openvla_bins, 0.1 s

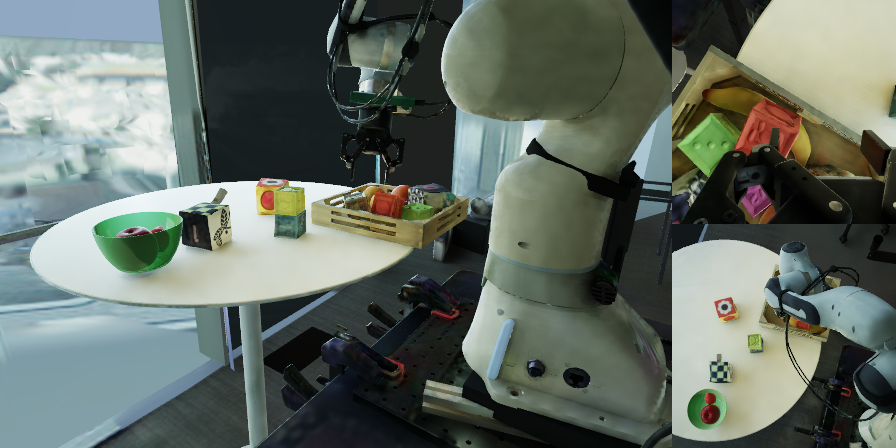R 73 -101 957, -11 99 0, -99 -11 7, 73. Camera 325, 0 -95 -31

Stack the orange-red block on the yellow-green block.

137 129 130 124 142 131 211
